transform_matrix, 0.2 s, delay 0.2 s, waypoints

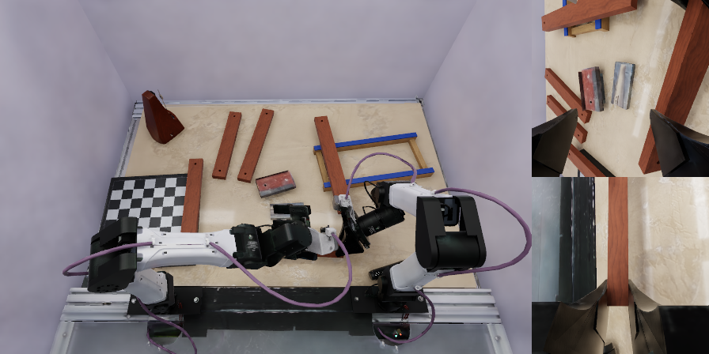R 130 -178 67, -23 85 -48, 86 -6 -50, 20. L 174 -50 155, 61 -51 -60, -75 -14 -65, 86. Camera -159 -1 963, 51 2 -86, 0 -100 -3
right matrix: 0.452 0.863 -0.226 0.130 0.529 -0.055 0.847 -0.178 0.719 -0.502 -0.481 0.067; gripper: 0.020
left matrix: -0.244 -0.750 0.614 0.174 -0.848 -0.142 -0.510 -0.050 0.470 -0.646 -0.602 0.155; gripper: 0.086

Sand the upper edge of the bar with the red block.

right matrix: 0.050 0.995 0.089 0.144 0.558 -0.102 0.824 -0.173 0.828 0.009 -0.560 0.070; gripper: 0.000
left matrix: -0.146 -0.926 0.348 0.297 -0.525 -0.226 -0.821 -0.048 0.839 -0.302 -0.453 0.138
